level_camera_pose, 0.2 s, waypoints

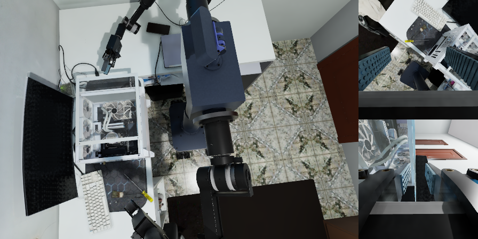R -421 1004 499, -24 -5 -97, 2 -100 5, 26. L -130 730 -190, -30 95 -2, -69 -21 69, 84. Camera 1271, 0 98 21, 100 0 0
R395751375476495403502400505026 L467683202470595498431479569084

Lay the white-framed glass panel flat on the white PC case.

R394751375476494403502400505028
